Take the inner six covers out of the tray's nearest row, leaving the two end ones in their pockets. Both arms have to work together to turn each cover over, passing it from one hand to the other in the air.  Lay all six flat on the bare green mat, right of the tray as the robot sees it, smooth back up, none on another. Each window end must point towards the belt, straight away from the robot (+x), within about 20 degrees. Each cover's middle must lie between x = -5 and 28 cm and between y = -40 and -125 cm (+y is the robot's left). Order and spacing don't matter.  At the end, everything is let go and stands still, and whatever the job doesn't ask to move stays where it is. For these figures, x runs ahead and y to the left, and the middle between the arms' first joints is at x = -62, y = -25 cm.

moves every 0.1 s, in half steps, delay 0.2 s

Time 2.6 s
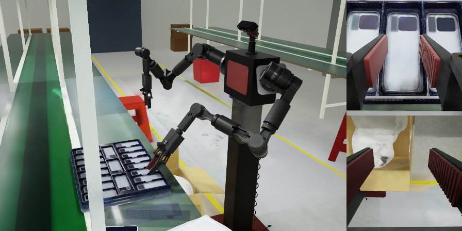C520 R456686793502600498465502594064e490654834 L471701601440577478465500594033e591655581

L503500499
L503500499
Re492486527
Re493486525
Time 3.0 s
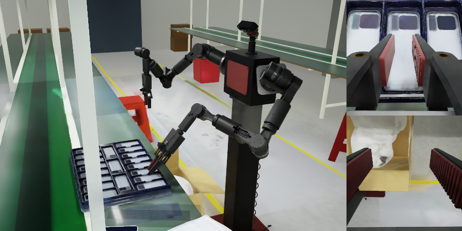C520 R456686794501600499464502593066e489652837 L472701601440577478466500594021e592655580

hold
hold
hold
L500512500500502500493
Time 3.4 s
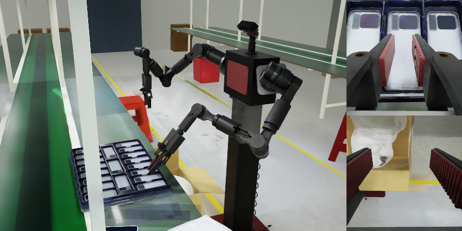C520 R456685794501600499464501593066e488651839 L472701601440577478466500594021e592655580

L502524501500502500493
L502528501500500500494
L500530500
L500526500
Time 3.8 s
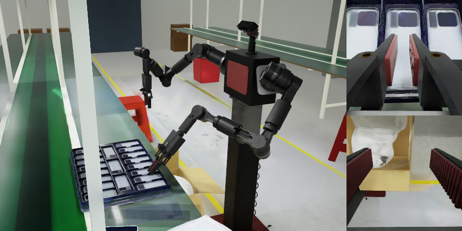C520 R456686793502600499464502593066e488650840 L472704601439577479467500594014e593656580

L502520501
L502514501
L500512500
L500508500
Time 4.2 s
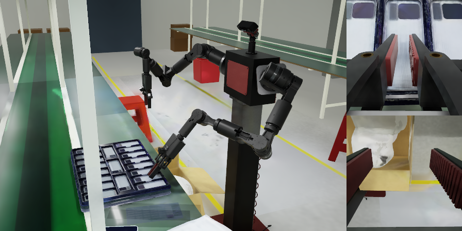C520 R456686793502600499464502593066e488650840 L472708601439576479467500594014e595657581

L500508500
L502506501501500498522
L502504501501500498522
L502504501500500500517
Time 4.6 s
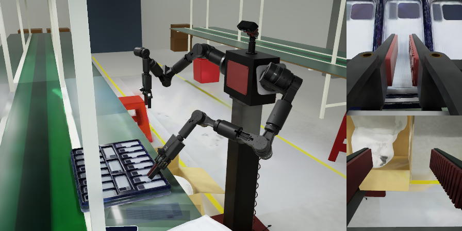C520 R456686793502600499464502593066e488650840 L471709601438576479467500595016e595657581

L502504501500498500506
L504504501
L503504503
L501504503
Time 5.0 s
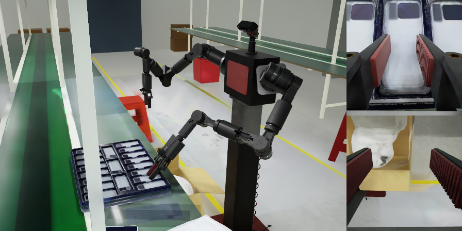C520 R456686793502600499464502593066e488650840 L471709601438576479467500594031e595657581

L502498501
L502492501
L500482500
L496476499
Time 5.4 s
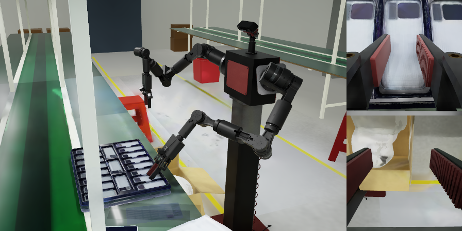C520 R456686793502600499464502593066e488650840 L471709601439576479467500594031e595657581

L497472497
L496468499
L498480499
L498480499
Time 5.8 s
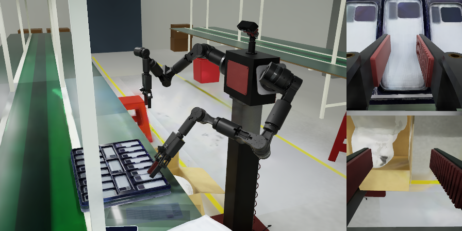C520 R456686793502600499464502593066e488650840 L472705601440577479467500594031e593656580

L498476499
L497482501
L498492499
hold
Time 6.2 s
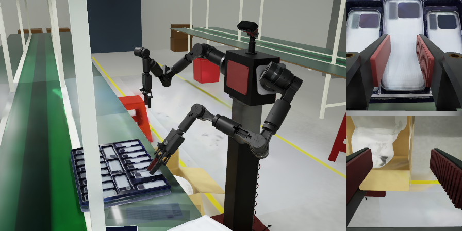C520 R456686793502600499464502593066e488650840 L472701601440577479467500594031e592655580

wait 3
L487492508504498501500e492500505
L454470528514492509500e467502526
L410440559525484518500e436500553
L376412595537478522500e404492582
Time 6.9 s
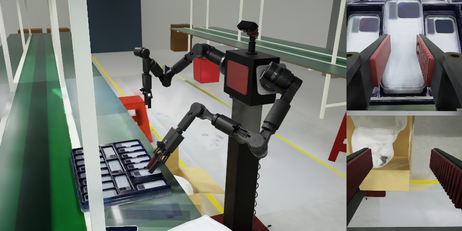C520 R456686793502600499464502593066e488650840 L469699602439577479465497594031e589655582

L356386633545476523500e383476606
L354364668551478523500e376458625
L364348698555482520500e381440640
L387344718554488515500e395424647
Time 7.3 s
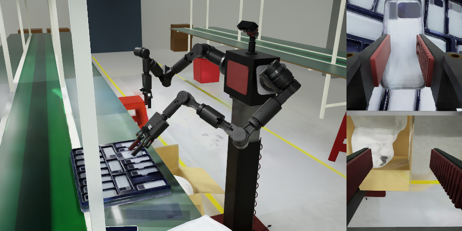C520 R456686793502600499464502593066e488650840 L445681622431572489452466581031e571651599

L417346727549492511500e416414644
L447358721542496507500e437410632
L473380697532500505500e458418615
L491408654523502502500e477436587
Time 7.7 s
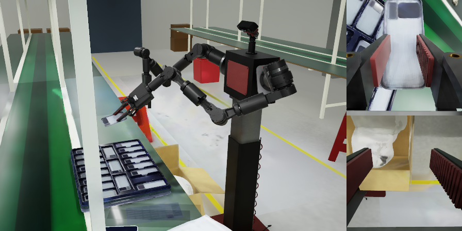C520 R456686793502600499464502593066e488650840 L424652664425566507449436557031e552637626

L499444596513502500500e488458555
L501478539e496484522
L501494509
hold
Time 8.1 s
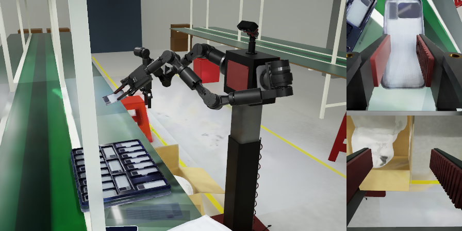C520 R456686793502600499464502593066e488650840 L422635691424562517451427547031e546626642

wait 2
R499500491496500499500e501502496
R497502461485500495500e503506486
R495500421470498489500e503512474
R493494385456498482500e507516458
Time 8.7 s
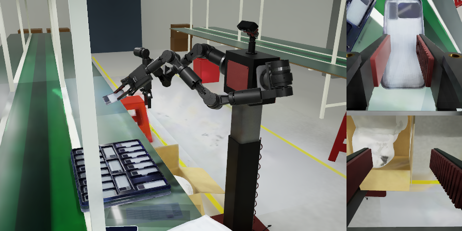C520 R456686792503600497464504593066e488651839 L422635692424563517451427547031e546625642

R490480352442500477500e510518444
R485460324430504475500e512520432
R480438310421508471500e517520425
R470414306414512469500e519518418
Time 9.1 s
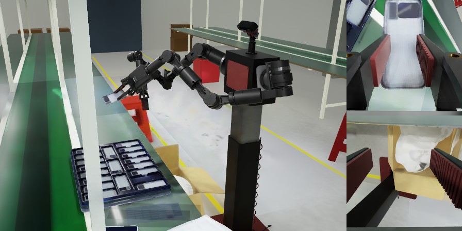C520 R454683766515592463467540585066e490654830 L422635692424563517451427547031e546625642

R457392314409516465500e524514411
R444378331407522462500e527510408
R432376354411526457500e530506407
R420388380417530453500e531500409
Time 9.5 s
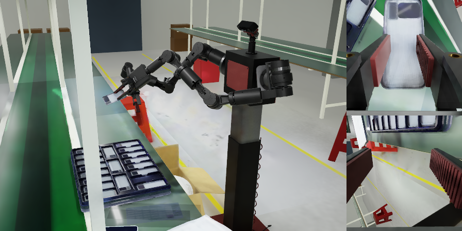C520 R446664728525547415488588546066e494657813 L422635692424563517450427547031e546625642

R411408404425532449500e533496414
R412434425434530448500e533492421
R420462439444528450500e530488428
R433488450456524452500e530488436
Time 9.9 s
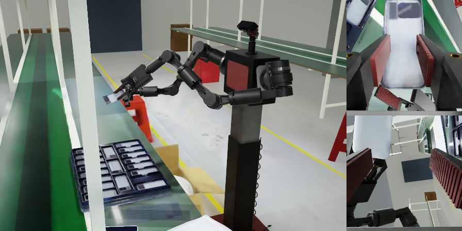C520 R429643705509487401524597489066e500657796 L422635692424563517450427547031e546625642

R449506458466518458500e525490449
R465510468475514470500e517490464
R482510481485508482500e512494479
R495504492495502492500e505498491
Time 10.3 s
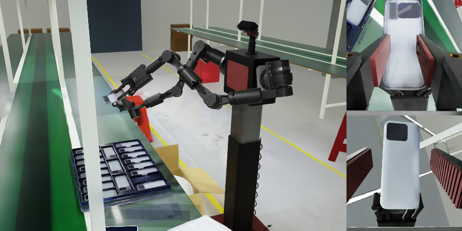C520 R415641696485459410547577457066e505655785 L422635692424563517450427547031e546625642

hold
hold
hold
hold
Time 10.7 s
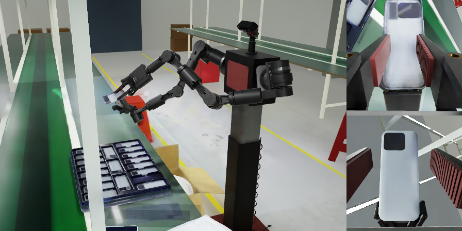C520 R414643694480457412551572453066e507654782 L422635692424563517450427547031e546625642

R504492495
R506484489
R509482486502500501500
R510480484e527520501
R510482484e523520506
R512488483
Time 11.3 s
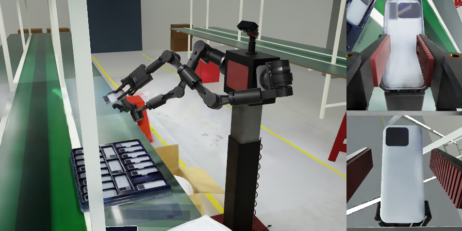C520 R415639692480457412551572453066e509655781 L422635692424563517450427547031e546625642

R507490488
R505494491
R501498496501502498481
R501500498501500498481e507508505
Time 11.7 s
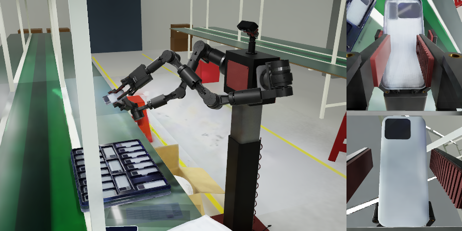C520 R416637690480457412550573453066e511657781 L422635692424563517450427547031e546625642

R503500499500500500486
R502500501500500500495
R500500500500500500495
R500500500500500500494
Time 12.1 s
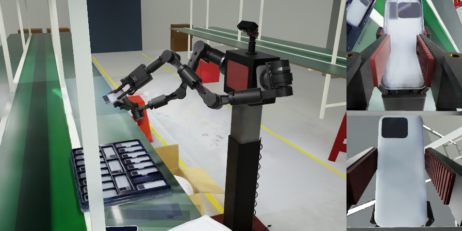C520 R417636689480458412551572453054e512657781 L421635691424562517451427547031e546625642

R500500500500500500504
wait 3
L500502500500500500492
L500502500500500500492
L500500500500500500493
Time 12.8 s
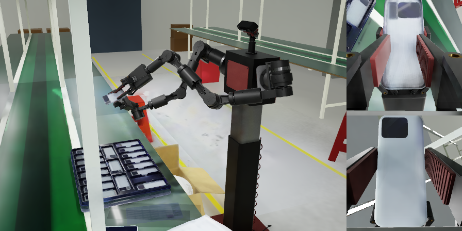C520 R417636689479457412551572453054e512657781 L421635691424562517451427547031e546625642

hold
hold
hold
hold
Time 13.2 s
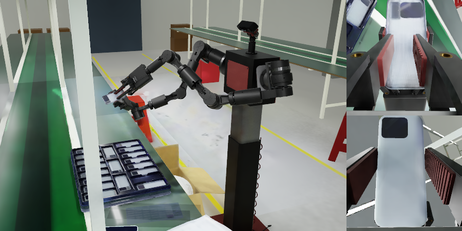C520 R416636689479457412551572453054e512657781 L422635691424563516450427547023e546625642

L507494498
L513488498
L516486497
L518486496e495494473
L518484496e493490466
L517484489
